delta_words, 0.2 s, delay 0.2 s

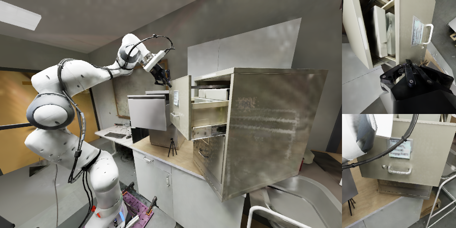R -8 -26 703, 64 75 18, -73 66 -18, 0. Camera 686, -1 23 97, 100 4 0

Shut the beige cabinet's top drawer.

R right 96 down 4 away 20 tipright 7 open 1
